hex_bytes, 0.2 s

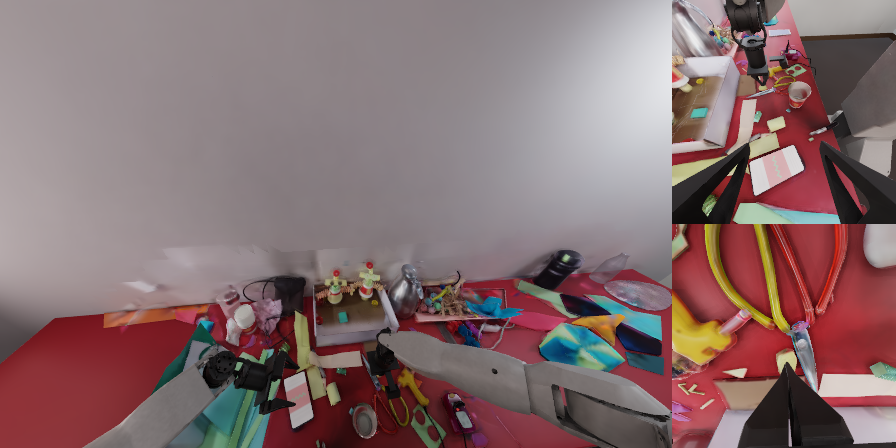R 170 863 296, 1 100 -1, -99 1 -14, 0. L -120 688 201, 82 57 1, 1 0 -100, 82. Base. Camera 894, 0 55 84, 100 0 0

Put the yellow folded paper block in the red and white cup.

8327FE8638068197F6FFF80080080080080080016C800800800
